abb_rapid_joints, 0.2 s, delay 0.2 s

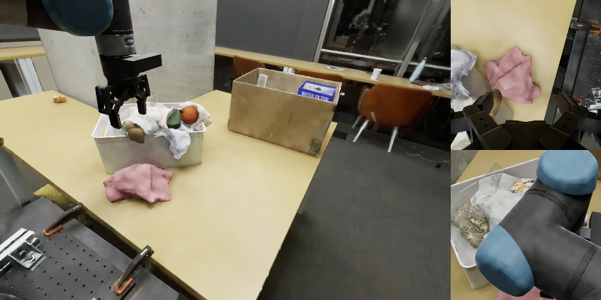R joints -193 -103 111 -98 -90 67, 414 44 296, 1 0 -100, -98 -19 -1, 85. Camera 94 -417 549, 73 41 -54, 53 -85 7
MoveAbsJ [-192.8,-102.9,110.7,-98.3,-89.9,66.5], vmax, fine, tool0;
g_MoveTo 85.0;

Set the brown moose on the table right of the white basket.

MoveAbsJ [-185.9,-93.9,107.6,-103.7,-89.9,96.0], vmax, fine, tool0;
